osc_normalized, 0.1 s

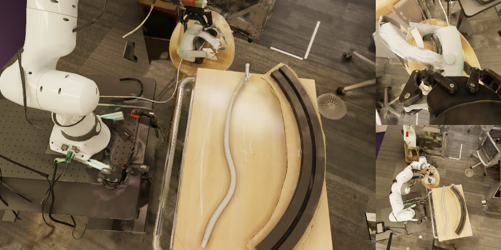R 340 514 -40, 5 -47 -88, -93 30 -21, 87. Camera 405 -335 806, -5 43 -90, 99 11 0

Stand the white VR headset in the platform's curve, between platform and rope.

[0.003, -0.004, -0.011, 0.007, 0.040, 0.001, -1.00]
